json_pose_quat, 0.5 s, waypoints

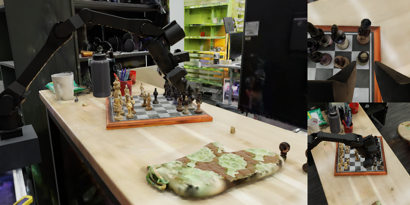R 538 -198 118, 49 -18 -85, -35 -94 0, 22. Camera -15 -892 324, 51 81 -28, 84 -54 -1
{"arm": {"position": [0.538, -0.198, 0.118], "rotation": [0.049, 0.947, -0.172, 0.267], "gripper": 0.022}}

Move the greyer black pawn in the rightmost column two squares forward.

{"arm": {"position": [0.555, -0.204, 0.090], "rotation": [0.050, 0.946, -0.172, 0.269]}}
